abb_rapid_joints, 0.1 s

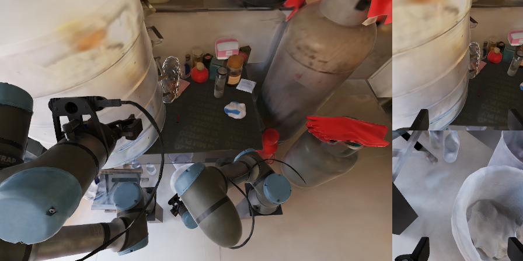R joints 32 -137 -141 4 61 81, 45 117 349, 47 21 -86, 63 -76 16, 87. L joints -170 -52 -76 -135 140 -79, 85 225 1171, 78 3 -62, 3 -100 -1, 88. Camera -193 40 1600, 48 -2 -87, -4 -100 0
T_ROB_R: MoveAbsJ [32.2,-136.5,-141.4,3.9,60.7,80.8], vmax, fine, tool0;
T_ROB_R: g_MoveTo 87.2;
T_ROB_L: MoveAbsJ [-170.1,-51.9,-75.6,-134.9,139.6,-79.0], vmax, fine, tool0;
T_ROB_L: g_MoveTo 87.6;

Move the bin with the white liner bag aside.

T_ROB_R: MoveAbsJ [31.7,-146.8,-137.5,10.7,59.9,76.0], vmax, fine, tool0;
